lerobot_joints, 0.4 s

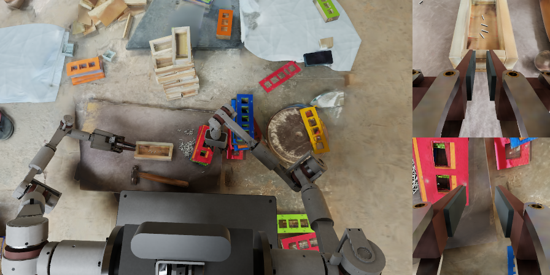R joints 147 -91 -146 -65 42 103 62, 461 -69 144, 2 -6 -100, -21 -98 5, 32. L joints -112 -61 123 -50 -99 72 112, 490 341 46, -1 -80 -59, -100 1 0, 12. Camera 36 -44 1443, 35 2 -94, 4 -100 -1
{"right_j1.pos": 147.3, "right_j2.pos": -91.0, "right_j3.pos": -146.2, "right_j4.pos": -64.6, "right_j5.pos": 42.0, "right_j6.pos": 103.2, "right_j7.pos": 61.9, "right_grip.pos": 41, "left_j1.pos": -111.6, "left_j2.pos": -61.5, "left_j3.pos": 122.8, "left_j4.pos": -49.7, "left_j5.pos": -98.6, "left_j6.pos": 71.6, "left_j7.pos": 112.3, "left_grip.pos": 16}

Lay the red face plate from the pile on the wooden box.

{"right_j1.pos": 151.5, "right_j2.pos": -101.6, "right_j3.pos": -161.9, "right_j4.pos": -54.3, "right_j5.pos": 42.1, "right_j6.pos": 88.4, "right_j7.pos": 75.8, "right_grip.pos": 40, "left_j1.pos": -111.6, "left_j2.pos": -61.5, "left_j3.pos": 122.8, "left_j4.pos": -49.7, "left_j5.pos": -98.6, "left_j6.pos": 71.6, "left_j7.pos": 112.3, "left_grip.pos": 16}
